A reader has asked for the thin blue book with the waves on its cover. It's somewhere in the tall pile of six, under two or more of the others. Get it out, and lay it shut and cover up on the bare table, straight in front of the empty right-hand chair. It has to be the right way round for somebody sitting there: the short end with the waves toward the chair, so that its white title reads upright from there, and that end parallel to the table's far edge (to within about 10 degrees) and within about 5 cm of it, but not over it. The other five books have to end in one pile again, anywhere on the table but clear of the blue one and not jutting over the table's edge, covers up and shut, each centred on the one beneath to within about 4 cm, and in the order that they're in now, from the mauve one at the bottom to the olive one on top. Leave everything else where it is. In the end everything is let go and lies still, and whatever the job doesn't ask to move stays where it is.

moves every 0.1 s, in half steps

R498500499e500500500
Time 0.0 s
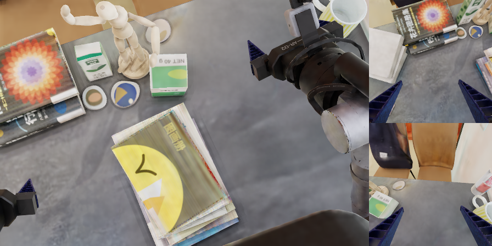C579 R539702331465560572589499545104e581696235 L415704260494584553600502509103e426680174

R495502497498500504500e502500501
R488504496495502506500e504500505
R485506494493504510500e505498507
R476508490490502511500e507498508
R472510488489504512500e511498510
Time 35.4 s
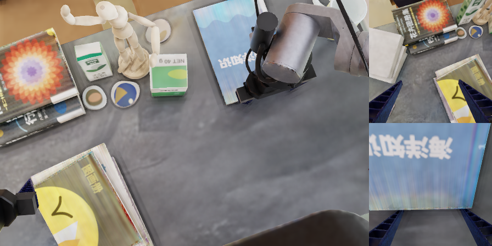C579 R546753313501600499595500533103e593651288 L415704260494584553600502509103e426680174

R503500511
R501500512500496500500
R501500512500494500500
R501500512
R501500507500498500500
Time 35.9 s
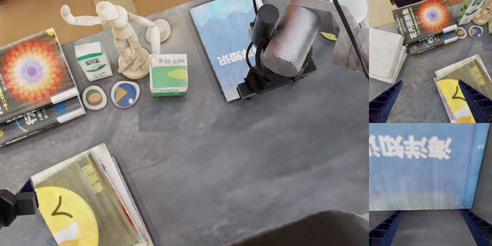C579 R546753315501600500593500536103e592650288 L415704260494584553600502509103e426680174

hold
hold
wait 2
R490488484
R480474469
R466466458
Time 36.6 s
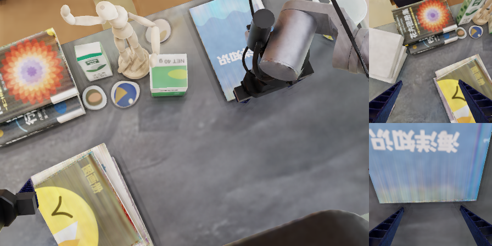C579 R543750312500600500593500536103e592649289 L415704260494584553600502509103e426680174

R459466454
R473478470
R474480473
R472478467
R466476466
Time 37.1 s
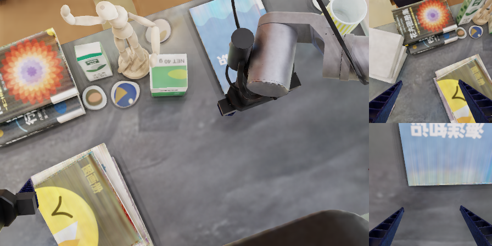C579 R535743304500600500593500536103e590647290 L415704260494584553600502509103e426680174

R483488480
R488490485
R489488483
R484488483
R488492485
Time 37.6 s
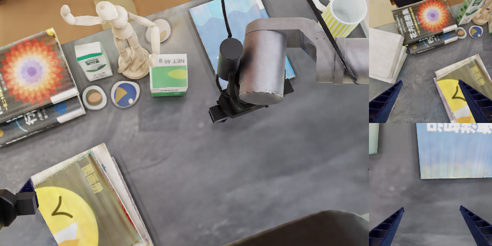C579 R530740300500600500593500536103e588647291 L415704260494584553600502509103e426680174

R491494486
R494494490
R494494490
R494494490
R494494490
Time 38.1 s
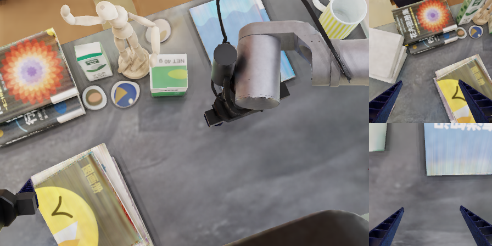C579 R528738298500600500593500537103e586646291 L415704260494584553600502509103e426680174

R496496491
R498498495
hold
hold
R502500496
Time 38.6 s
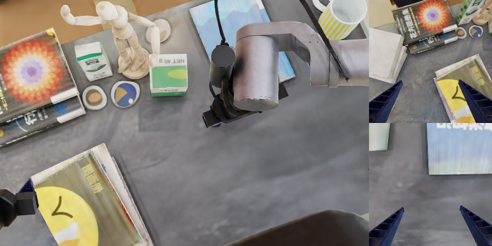C579 R528738297500600500593500537103e586646291 L415704260494584553600502509103e426680174

R502500496
hold
hold
hold
hold
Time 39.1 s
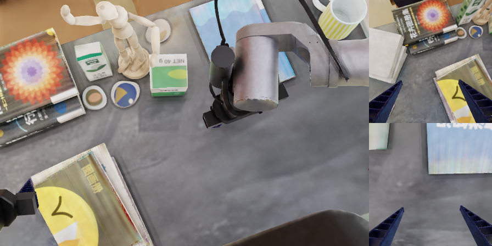C579 R528738297500600500593500537103e586646291 L415704260494584553600502509103e426680174

hold
hold
hold
hold
hold
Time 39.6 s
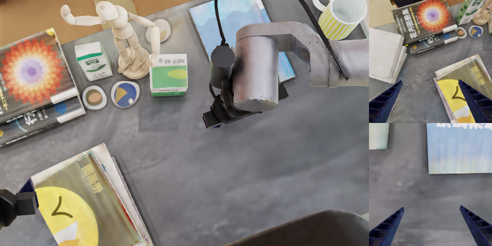C579 R528738297500600500593500537103e586646291 L415704260494584553600502509103e426680174

done
